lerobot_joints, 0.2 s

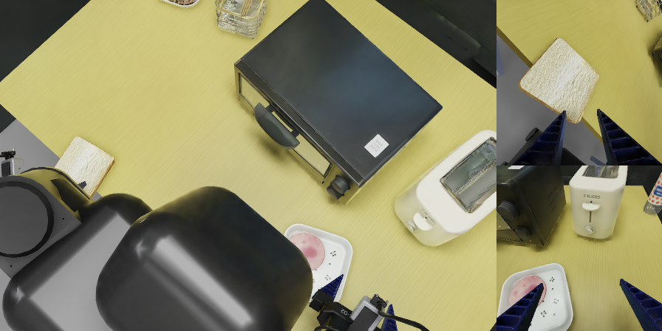R joints 47 -20 15 -143 -7 30 -89, 253 -207 132, 82 14 -55, 16 -99 -2, 103. L joints 72 46 -11 -112 47 -23 50, 38 391 55, 73 9 -68, 59 -59 55, 43. Camera 75 -67 1178, 21 18 -96, 65 -76 0
{"right_j1.pos": 46.8, "right_j2.pos": -20.2, "right_j3.pos": 14.7, "right_j4.pos": -143.5, "right_j5.pos": -7.3, "right_j6.pos": 29.8, "right_j7.pos": -88.5, "right_grip.pos": 100, "left_j1.pos": 71.5, "left_j2.pos": 46.1, "left_j3.pos": -10.7, "left_j4.pos": -111.8, "left_j5.pos": 47.1, "left_j6.pos": -23.3, "left_j7.pos": 50.1, "left_grip.pos": 41}

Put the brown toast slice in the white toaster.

{"right_j1.pos": 46.8, "right_j2.pos": -20.2, "right_j3.pos": 14.7, "right_j4.pos": -143.5, "right_j5.pos": -7.3, "right_j6.pos": 29.8, "right_j7.pos": -88.5, "right_grip.pos": 100, "left_j1.pos": 68.6, "left_j2.pos": 45.0, "left_j3.pos": -17.2, "left_j4.pos": -104.8, "left_j5.pos": 46.5, "left_j6.pos": -34.0, "left_j7.pos": 42.7, "left_grip.pos": 40}
